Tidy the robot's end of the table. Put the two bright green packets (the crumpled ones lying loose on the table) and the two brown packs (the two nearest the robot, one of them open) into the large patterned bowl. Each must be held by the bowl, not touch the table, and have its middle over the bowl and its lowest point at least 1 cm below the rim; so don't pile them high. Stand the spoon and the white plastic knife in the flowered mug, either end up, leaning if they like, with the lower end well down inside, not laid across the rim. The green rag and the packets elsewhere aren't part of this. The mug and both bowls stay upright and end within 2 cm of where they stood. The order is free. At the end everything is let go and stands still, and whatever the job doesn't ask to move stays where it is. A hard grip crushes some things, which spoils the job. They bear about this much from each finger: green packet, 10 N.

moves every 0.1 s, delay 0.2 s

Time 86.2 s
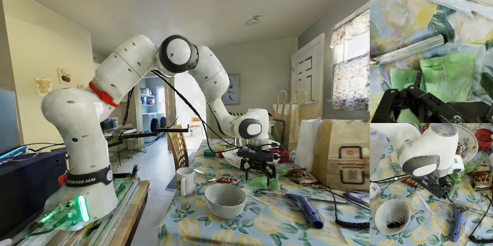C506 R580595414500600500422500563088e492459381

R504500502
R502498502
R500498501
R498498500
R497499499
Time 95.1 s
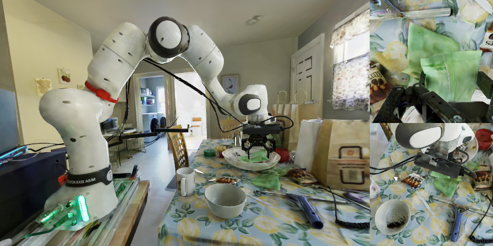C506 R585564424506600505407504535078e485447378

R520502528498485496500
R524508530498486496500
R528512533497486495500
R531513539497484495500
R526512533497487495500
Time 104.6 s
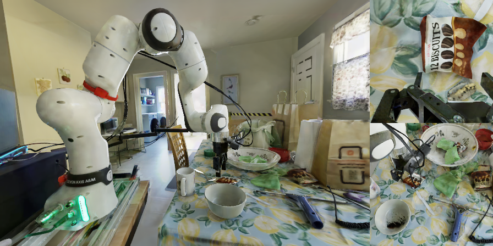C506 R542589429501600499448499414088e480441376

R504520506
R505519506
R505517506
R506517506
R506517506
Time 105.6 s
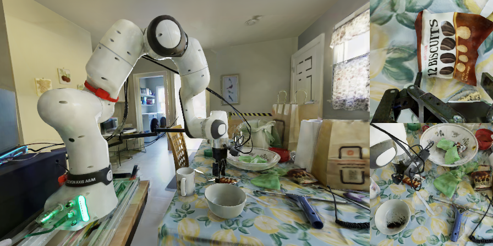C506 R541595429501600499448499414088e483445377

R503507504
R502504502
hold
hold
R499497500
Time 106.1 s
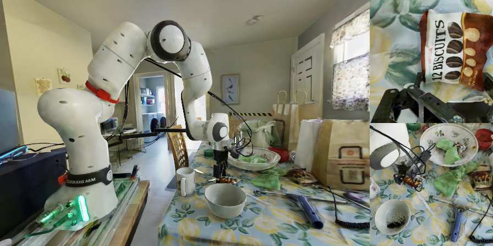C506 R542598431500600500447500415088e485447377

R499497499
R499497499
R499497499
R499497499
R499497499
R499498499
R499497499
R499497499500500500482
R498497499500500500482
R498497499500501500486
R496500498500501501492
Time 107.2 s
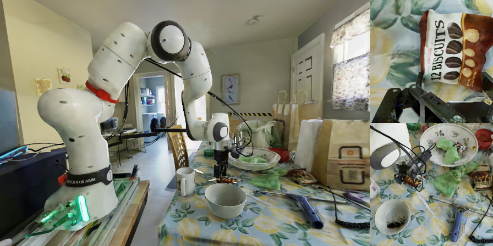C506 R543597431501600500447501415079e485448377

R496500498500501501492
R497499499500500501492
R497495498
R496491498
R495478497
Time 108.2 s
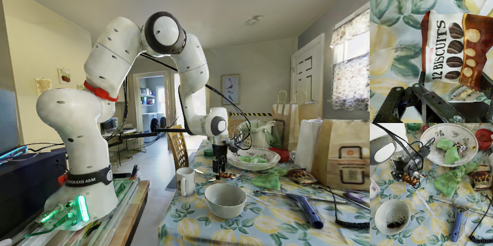C506 R541588430501600500446501416079e480441375

R495482497
R496492498
R497497499501498502490
R498499500501498502490
R499499501501498502490
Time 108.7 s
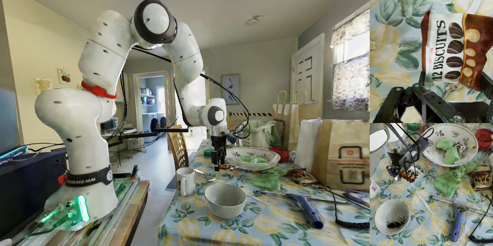C506 R540580429502600499446500416079e475436374

R500498501
R501498501
R501498501
R502498501
R502499501
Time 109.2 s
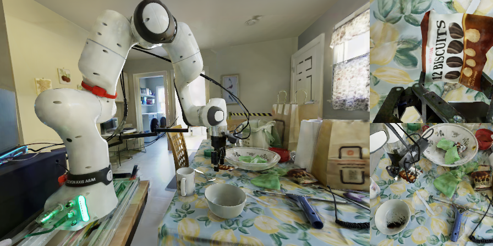C506 R540580429501600500447500415079e475436374

R502499501
R502500501
hold
hold
hold
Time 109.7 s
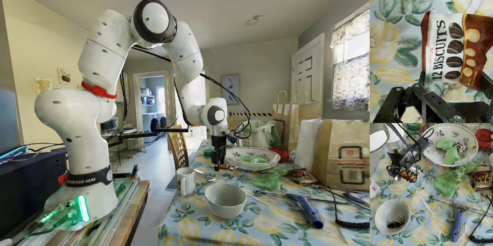C506 R540580429500600500447500415079e475435374

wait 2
R503499504501502500490
R506497507501504500490
R514490516501509499490
R521485524501513499490
R527483532501517499490
R530484537501519499490
R531487538501519499490
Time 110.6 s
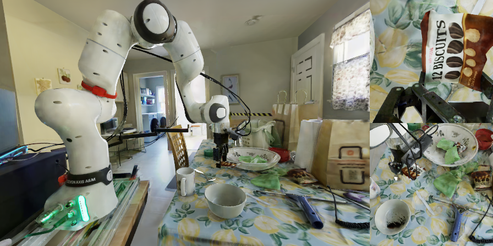C506 R545575434501600501440502420079e475436375

R533494538501520499490
R536500537501521499490
R537504537501521499490
R539509538501521499490
R539511538501521500490
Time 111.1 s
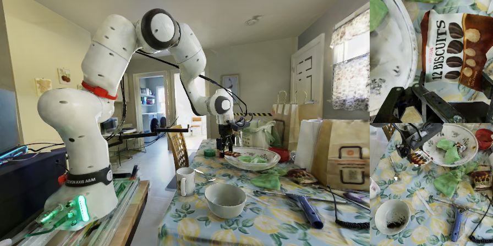C506 R556567447504600502424504435079e477440381

R540513539501521500490
R531514528501516500490
R532515528501516499490
R534515529501517499490
R537515533500520499490
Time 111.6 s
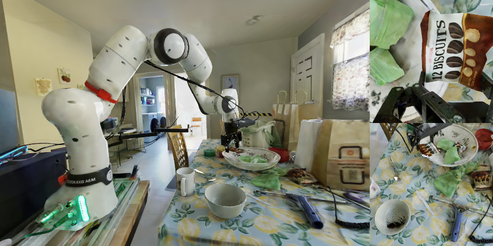C506 R567567459505600504413506451079e483449388

R530514526500515499490
R529519526500516499490
R530524525500518499490
R525523518500515499490
R522529516500511499490
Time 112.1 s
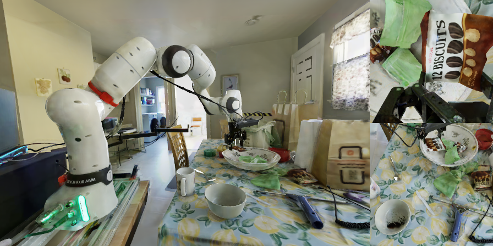C506 R577568469507600505406508468079e487458394

R518533512499508499490
R514531507499506500490
R511531504498505500490
R509530502498504499490
R507528500498504499490
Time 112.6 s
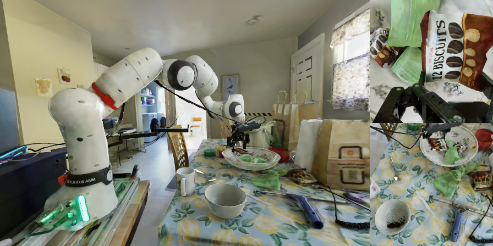C506 R581574474507600506404508474079e490468399

R506526499498504499490
R505524499498504498490
R505523498498504498490
R505522499498503498490
R506522499498503498490
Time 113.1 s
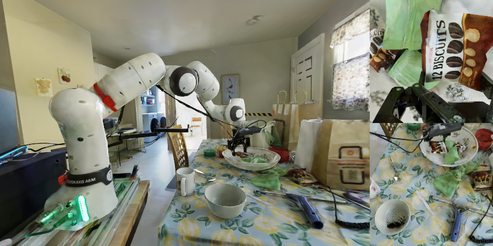C506 R582580474506600505403507475079e491472400

R506521499498503498490
R506519498498503498514
R505516498498503498510
R505514498498503497510
R504513497498503497500
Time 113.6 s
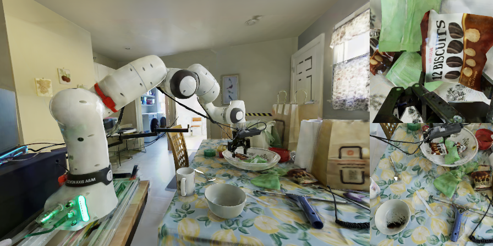C506 R582582474505600505403506476087e492474401

R504512498499502498500
R503509499
R503505499
R503502499
R502499499
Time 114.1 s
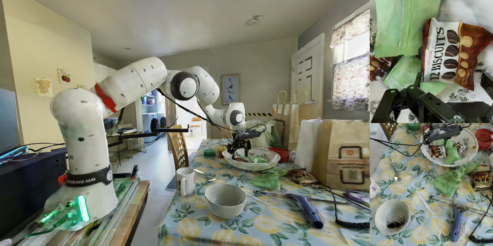C506 R583586474507600504403507478088e492476402

hold
hold
hold
hold
hold
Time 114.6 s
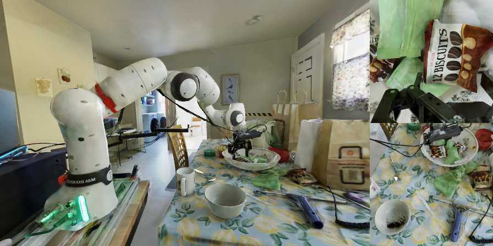C506 R584586474508600504403508478088e492476402

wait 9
R499495499
R498490499
R497475497
R495460494
R483451479499499501460
R469447464498498502460
R459458454497498503460
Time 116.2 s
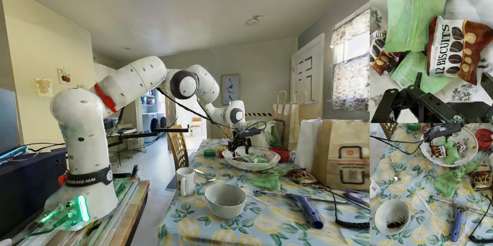C506 R584578475509599505403510477085e490471400

R454470450497497503463
R452480451498496503472
R460489463499497503481
R459492468500496502491
R457492472500495502500
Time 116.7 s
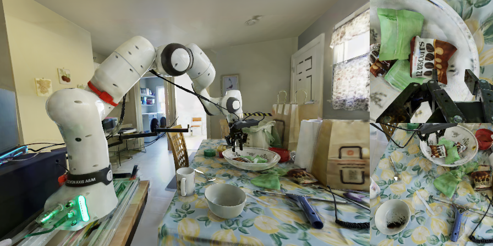C506 R572568461506600502403507475037e485453392

R452491473501495502500
R462490478501496501500
R460490480501496501500
R457490483501496501500
R452492484501495502500
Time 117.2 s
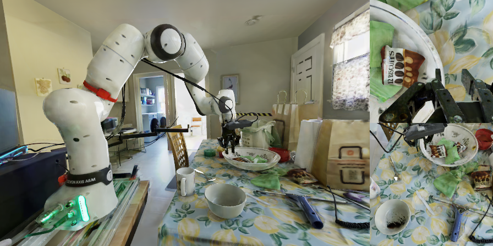C506 R559568453505600500404505472037e478442387

R461491487502496502500
R460492491502497502500
R459494494502497501500
R454496497502496501500
R463495498502497501500
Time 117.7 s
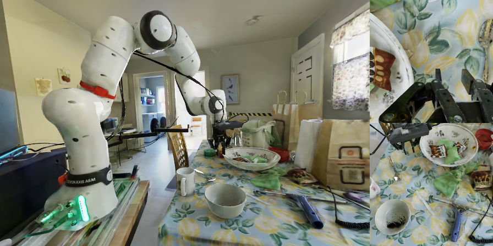C506 R544568450503600499405502468037e472435385

R463496501502498501500
R464497505502498501500
R463498508
R468498509501499500500
R474499509
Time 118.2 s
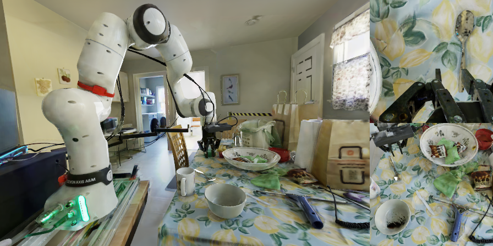C506 R528571450501600499407500463037e467431385

R481500508
R486500507502500499500
R490500506
R494499505
R496498505
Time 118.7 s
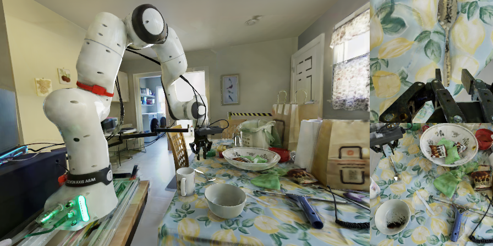C506 R519574453499600499407499462037e465430386

R499499505
R502500505
R504502505
R506502505
R507501505
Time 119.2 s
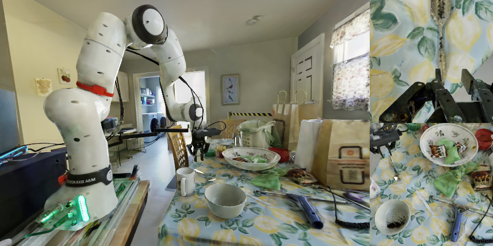C506 R516576453499600499407499462037e464430386

R507500505
R508499506
R508499506
R507499505
R505499504
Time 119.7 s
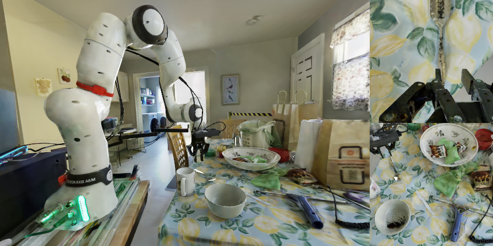C506 R516576453500600500407500463037e464430387

R504499504
R503500503
R502501502
R500501500
hold
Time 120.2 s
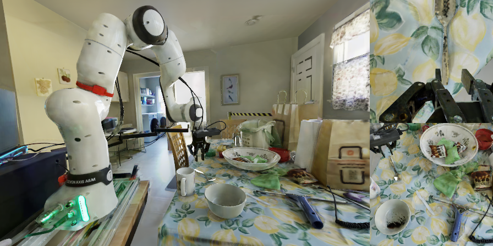C506 R518576454501600501407501463037e465431387

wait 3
R500503499499499501500
R500507499
R500517500499497501500
R501527501499496501500
R500533502499497501500
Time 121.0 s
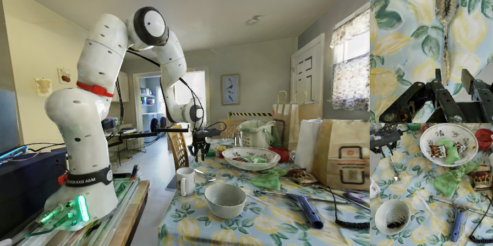C506 R518578454501600500408500462037e466432388

R501533504
R501527504
R501522504
R502517504
R502514503
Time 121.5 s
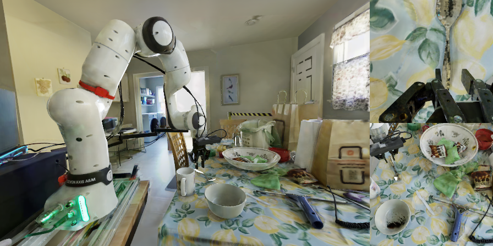C506 R517588453499600498409499459037e472437391

R501512503
R501511503
R501511502
R501511502
R501509502
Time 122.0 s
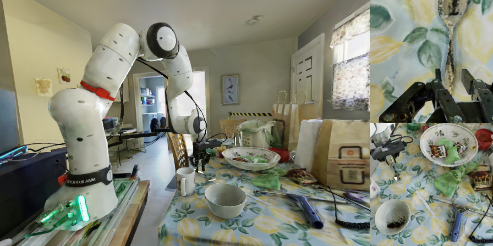C506 R517593454499600498409499459037e474440393

R500506502
R500503503
R501501503
R501500502
hold
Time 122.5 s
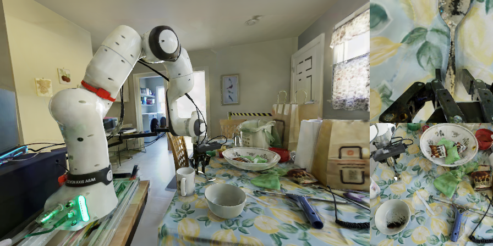C506 R517595454499600498409499459037e475442393

hold
hold
R499500500501499500463
R499500500500499500463
R499499499500499500467
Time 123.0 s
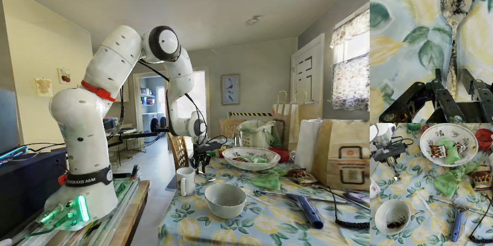C506 R518595454500600499409499459034e475442394

R499499499500499500477
R499499499500499500485
R499499499500500500485
R499499499500500500486
hold
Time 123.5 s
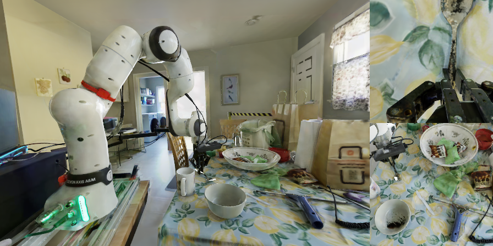C506 R518595454500600499409500459015e474441393

R498495498
R497492497
R495481496
R493470494
R493460494
R494453492
R494458490
R494466490
R493478491
R493486492
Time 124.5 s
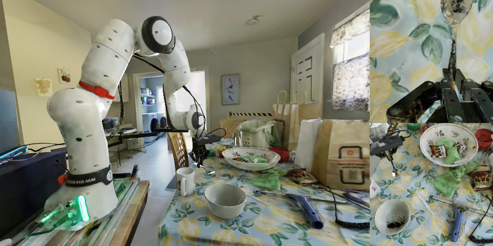C506 R518584455502600500409502459015e470436390

R494491493499499503490
R495493494499499503490
R496492494
R496492495
R497492496
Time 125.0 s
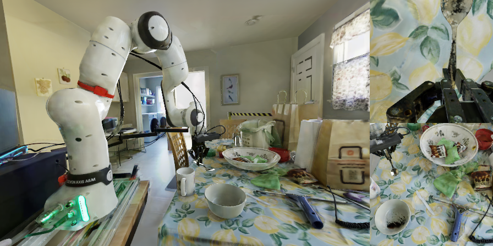C506 R517582454501600500409501459015e468433389

R498494497
R498496498
hold
hold
hold
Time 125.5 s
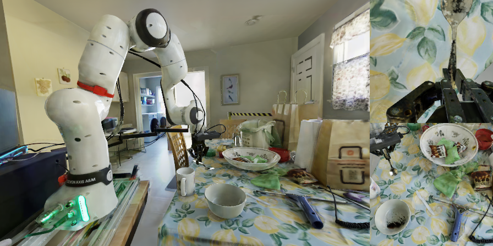C506 R516580452500600499409499458015e467432388

hold
R501501501
R501501501
R501501501
R501501501
R501501501
R501501501
R501497501502500501490
R500493500503499502490
R497480497507498505490
R495468494510497508490
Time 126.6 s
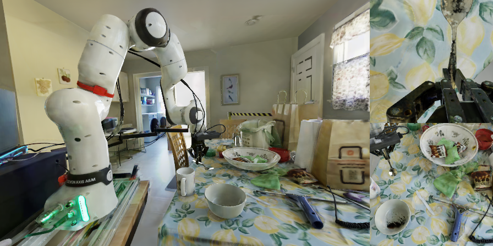C506 R515579453498600500409499458015e466431386

R492453489514495511490
R490442484517494512490
R488436481518493513490
R487434479519493512490
R487433480519492512490
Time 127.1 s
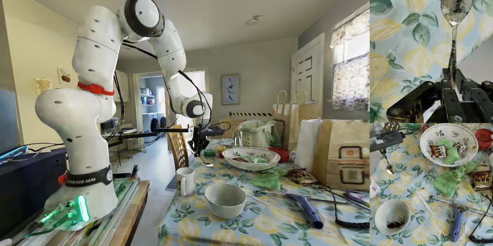C506 R513564452481596521412493454015e460426377

R487433482520493511490
R486438481520493511490
R486441480521494510490
R482455475520494510490
R479468469520495509490
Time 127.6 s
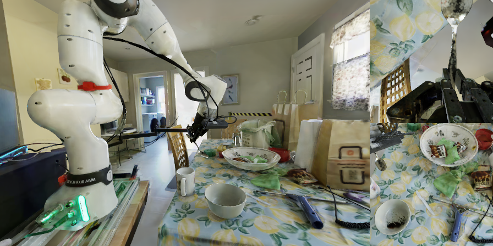C506 R506542445462581544417491445015e445419374

R481481471516496507490
R478491469515497507490
R475495467516498507490
R475497468515498507490
R475499467516499507490
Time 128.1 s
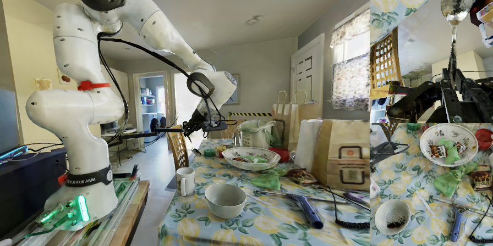C506 R497535434450564558422494438015e440417373

R476502467517498508490
R482512475513499506490
R489522482509499505490
R495531490505499503490
R500539493502498502490
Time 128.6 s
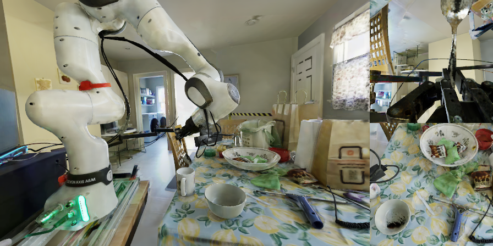C506 R488537424445549568422499437015e444418368

R503544494
R504544494
R504536495
R504532497
R506528497
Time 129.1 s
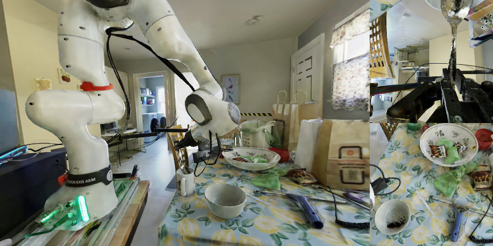C506 R487550422445546569422499438015e454422360

R507525497499497499490
R506522497499497499490e523516481
R506520497499497499490e520515482
R505516497
R506514497
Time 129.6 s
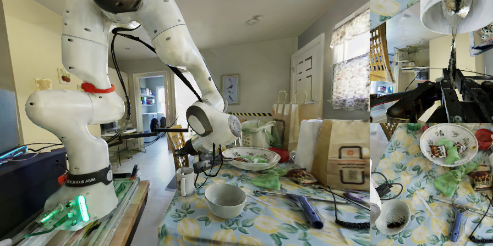C506 R487557422444546569422499437015e461427355

R506513497
R506514497
R506513497e514513482
R506511497499498500517e512512484
R506508497499498500517
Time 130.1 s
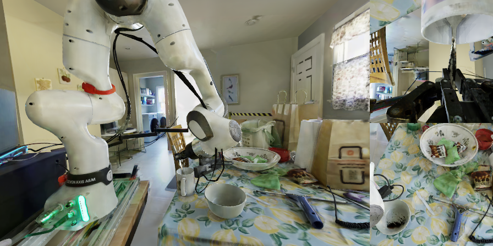C506 R488561422444546569422500437015e464429352

R506506497499499500517
R506505497498499500508
R505505498
R505505498
R504504498
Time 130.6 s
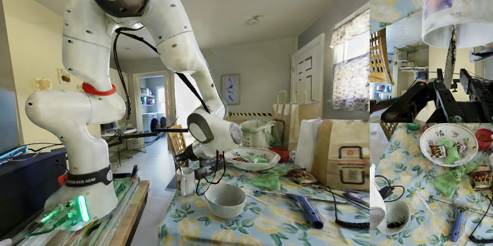C506 R488562422444546569423501437032e466431350

R503503499
R502502499
hold
hold
hold
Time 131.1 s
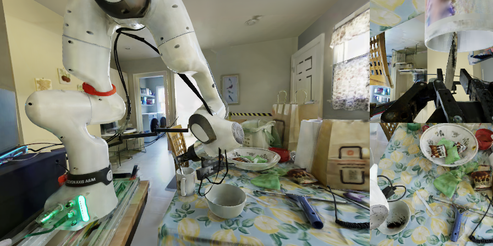C506 R489563421443547568423499436032e467431349

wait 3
R502497497
R504494494
R513486486
R520479478
R529477475496500497505e485490500
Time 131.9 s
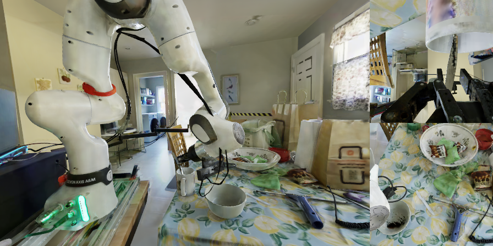C506 R491563420444547568423500436032e467431348

R536480475491500494505e482486507
R537487481486500490500
R536493487482499487500
R536500493479499485500
R536505495477499484500
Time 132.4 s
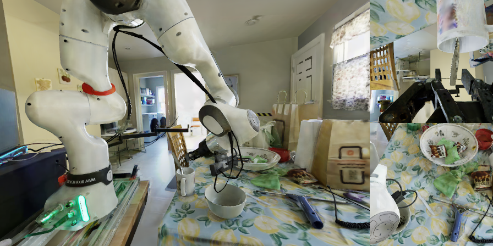C506 R505559412449558564422500438037e464430349

R537508496476499483500
R538509496477500483500
R539509495477500483500
R539509494478501483500
R540509493478501484500
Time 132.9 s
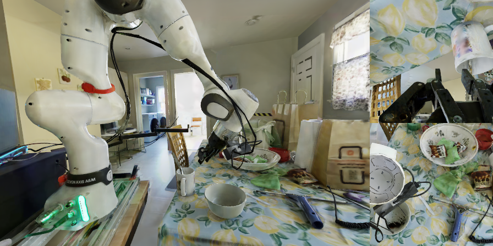C506 R520563411463582543422498438037e462427356

R540509493479502484500
R541509493479502484500
R541510494479502483500
R542511495480502483500
R542512497480503484500
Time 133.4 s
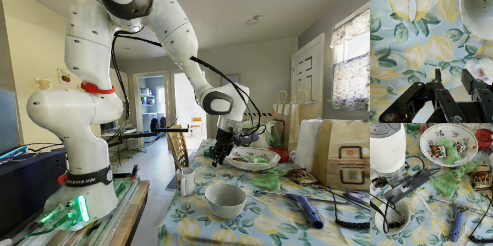C506 R536566409484597518421498439037e463427363

R539514498482503485500
R536514498484503487500
R530514498487502489500
R524515498491502492500
R518515498493501494500
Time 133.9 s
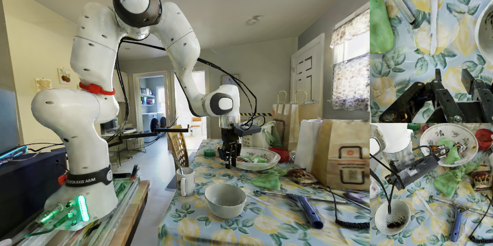C506 R550569407503600494419499441037e467429369

R514515497495501496500
R511515497496501497500
R508513498497501498500
R506513498
R505513498
